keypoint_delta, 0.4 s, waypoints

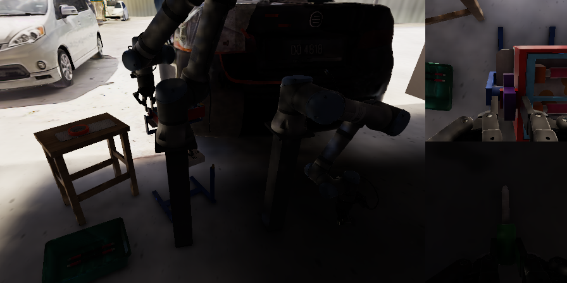R 704 1038 955, 9 100 0, 0 0 -100, 20. L -307 445 1117, -2 100 3, 83 -1 56, 26. Camera 1096, 0 49 87, 100 0 0

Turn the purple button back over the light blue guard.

R500500500500500480500500520 L501506498478500488521499517
